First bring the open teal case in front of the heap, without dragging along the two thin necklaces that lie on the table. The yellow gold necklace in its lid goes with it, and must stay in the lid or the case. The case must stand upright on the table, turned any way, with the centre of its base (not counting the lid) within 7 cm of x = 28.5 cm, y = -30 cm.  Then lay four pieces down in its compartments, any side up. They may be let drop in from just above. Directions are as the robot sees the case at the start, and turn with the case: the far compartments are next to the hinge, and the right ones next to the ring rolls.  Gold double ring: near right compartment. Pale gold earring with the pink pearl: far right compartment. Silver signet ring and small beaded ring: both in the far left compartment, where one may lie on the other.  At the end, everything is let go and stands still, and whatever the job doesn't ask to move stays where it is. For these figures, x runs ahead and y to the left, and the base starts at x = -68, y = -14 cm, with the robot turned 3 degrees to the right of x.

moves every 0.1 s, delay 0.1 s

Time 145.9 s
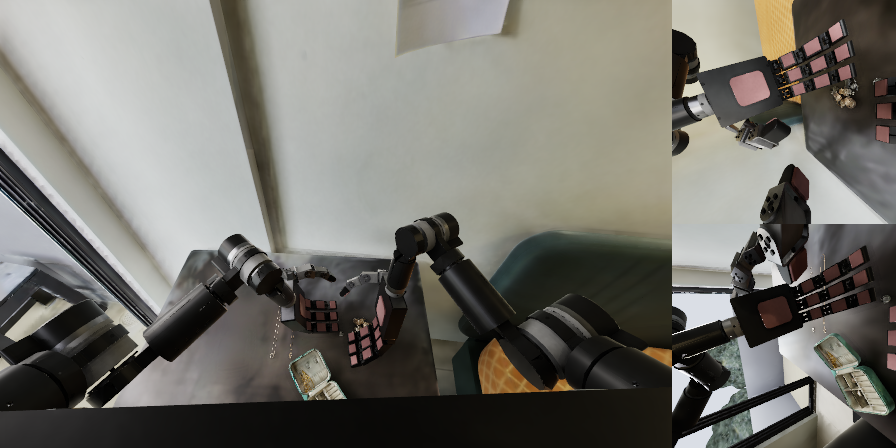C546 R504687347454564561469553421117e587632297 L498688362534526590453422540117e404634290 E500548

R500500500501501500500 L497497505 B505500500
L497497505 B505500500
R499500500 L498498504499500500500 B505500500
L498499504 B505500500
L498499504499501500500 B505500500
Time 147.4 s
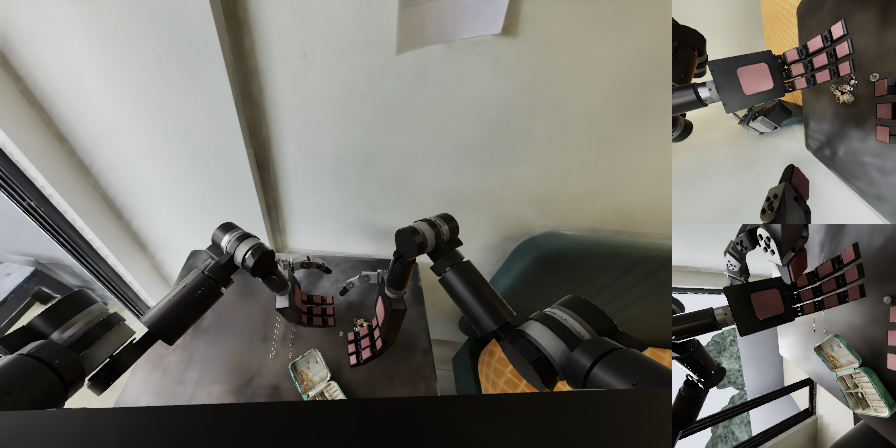C546 R504686347454563562469554422117e587632296 L495686367536530588453424545117e403630294 E500548

L499499502e498496505 B505500500
L498499503 B505500500
L498499502499500500500 B505500500
L499500502 B505500500
B505500500
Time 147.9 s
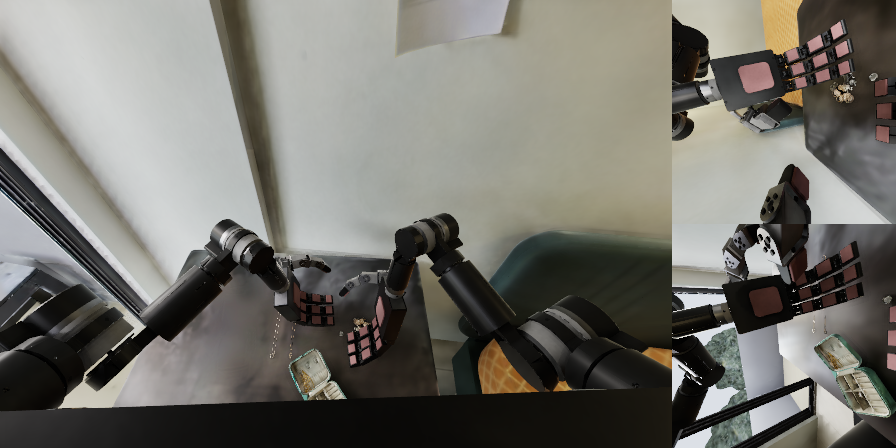C546 R504686347454563562469554422117e587632296 L494686368537531588453425546117e402629296 E500548

B505500500
B505500500
B505500500
R499501501500502500500 L502500499500501500500 B505500500
R498502501 L505501499500503500500 B505500500
R497503501500503501500 L508503499501504501500 B505500500
R497504502500505502500 L509503499501504501500 B505500500
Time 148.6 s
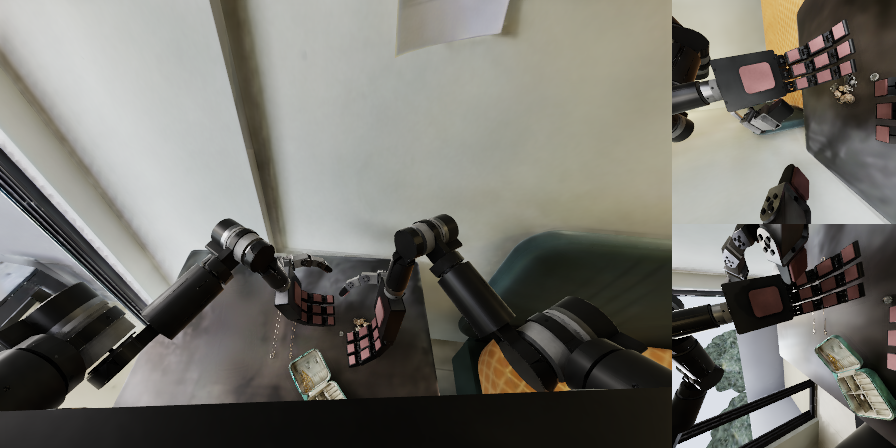C546 R503687347456563564466554423117e587632296 L496686368539531587455425547117e403629296 E500548

R498503501500503501500 L507502499 B505500500
R499502500500503501500 L506502499500503500500 B505500500
R498502501500504501500 L507503498500504500500 B505500500
R498503501500503501500 L507503499500503500500 B505500500
R498502501 L504501500 B505500500
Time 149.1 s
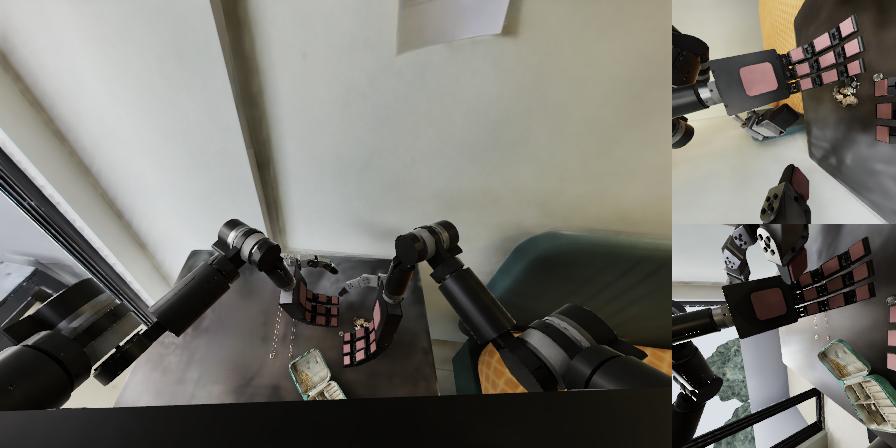C546 R502688348459562567460553426117e587634293 L500687367545531584458424550117e406627297 E500548

R499502500500502500500 L504501500501501500500 B505500500
R498502500500503500500 L505502499501502500500 B505500500
R498502500 L505502498500503500500 B505500500
R498502501500502501500 L505502499 B505500500
L503501500500501500500 B505500500
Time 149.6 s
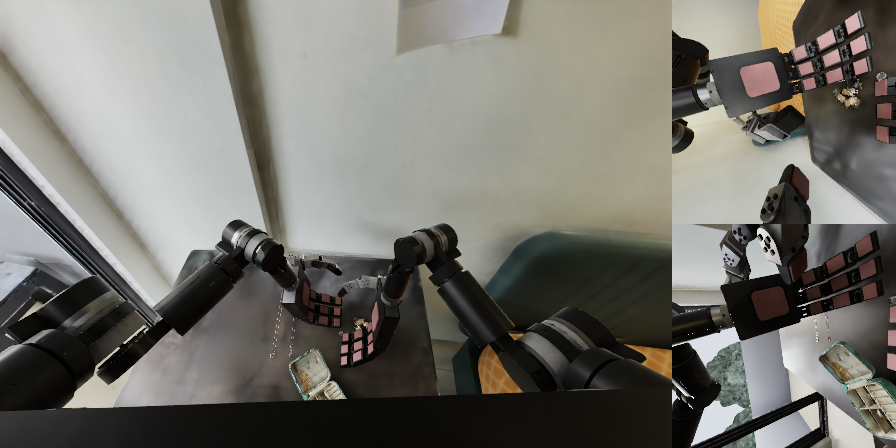C546 R502690348461562568457553427117e586635292 L502688367548530583460424551117e408626297 E500548

R499501500500501501500 L503501499500502500500 B505500500
R499501500500502500500 L503502500 B505500500
R499502500 L503502500501502500500 B505500500
R499501500501501501500 L503501499 B505500500
R499501501 L503501499 B505500500
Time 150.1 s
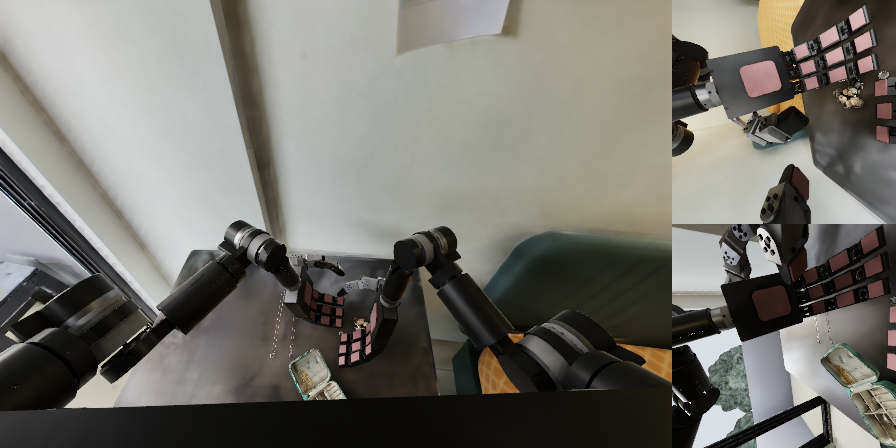C546 R501690348463561570454553429117e586635291 L504689366550529581462423551117e410625297 E500548

R499502500500501500500e503500502 L503501500500501500500 B505500500
L502501500 B505500500
R500501501500501500500 B505500501
R500501501 L501502500 B505500500
R500502500 L501502500500501500500 B505500500
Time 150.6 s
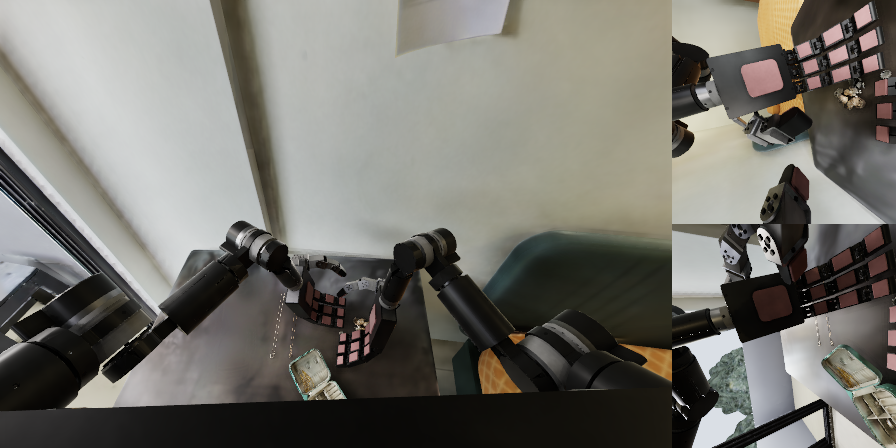C546 R501691349464561571452553430117e587636291 L505689366551529581462423552117e411625297 E500548

R500502500 L501502499 B505500500
R500502500 L501502500 B505500500
R499502500 L501503500 B505500500
R499502500 L501502500 B505500500
R500502500 L500502500 B505500500
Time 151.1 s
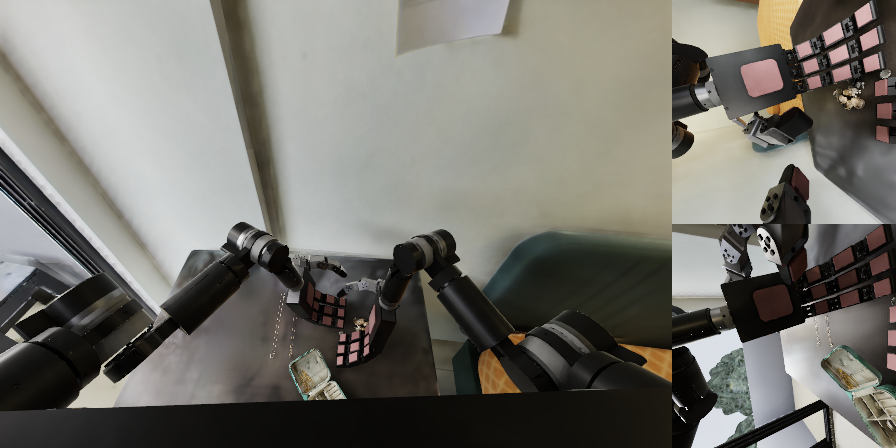C546 R501692349464561571452553430117e587636291 L506690366552529580463423552117e412625297 E500548

R500502500 L500502500 B505500500
R500502499 L500502500 B505500500
B505500500
B505500500
B505500500
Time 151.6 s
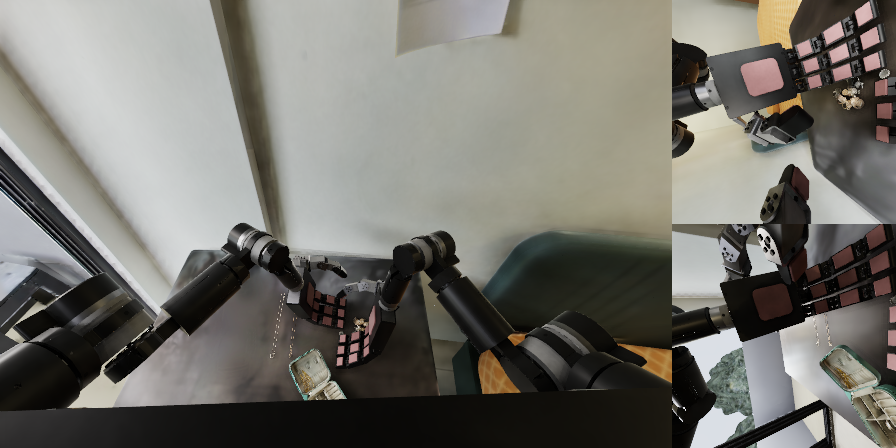C546 R501693349464561571452553430117e587636291 L506691366552529580463423552117e412625297 E500548

B505500500
R500501500 L500501499 B505500500
L500502499 B505500500
R500502500 B505500500
R500502500 L500502500 B505500500
R500500500 L500500500 B505500500
L500500500 B505500500
B505500500
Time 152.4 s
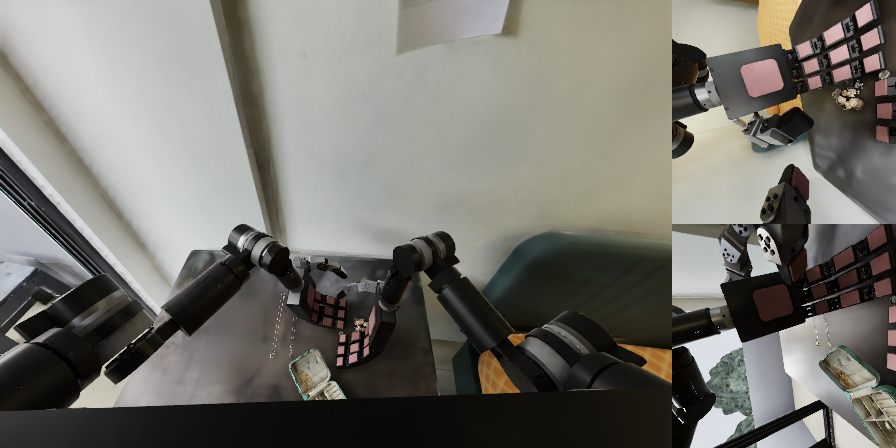C546 R501693349464561571452553430117e587636291 L506692366552529580463423552117e412625297 E500548

B505500500
L500501500 B505500500
B505500500
L500502500 B505500500
L500503500 B505500500
L500502500 B505500500
L500502500 B505500500
L500502500 B505500500
L500502499 B505500500
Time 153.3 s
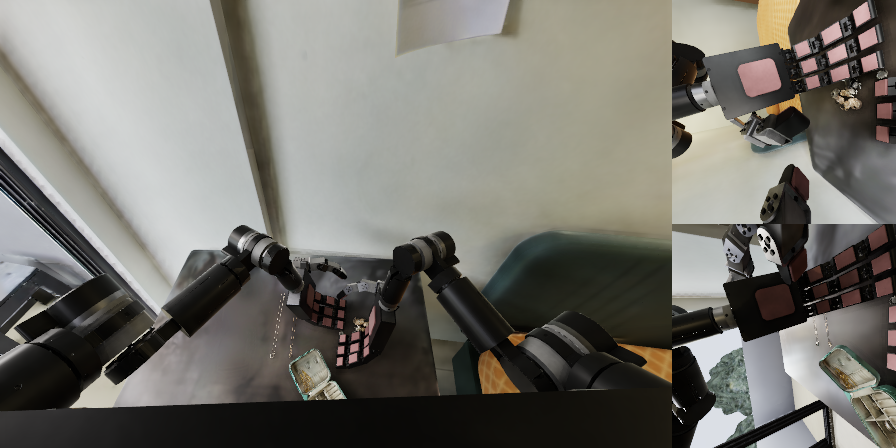C546 R501693349464561571452553430117e587636291 L506692366552529580463423552117e412625297 E500548

L500500500 B505500500
B505500500
B505500500
B505500500
R500501501 B505500500
R500501502 L500500499 B505500500
R500500502 L500500498 B505500500
B505500500
R500500502 L500500498 B505500500
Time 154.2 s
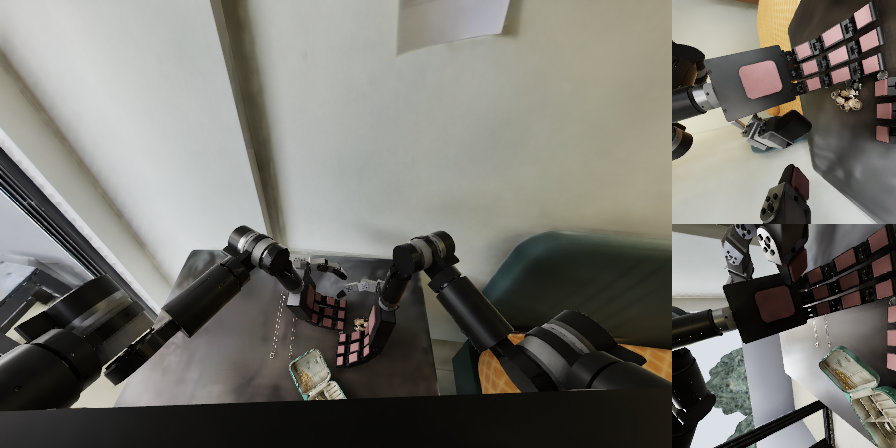C546 R501693349464561570452553430117e587636291 L506692366552529580463423552117e412625297 E500548

R501500502 L499501497 B505500500
R501500503 L499501497 B505500500
R500500502 B505500500
B505500500
B505500500
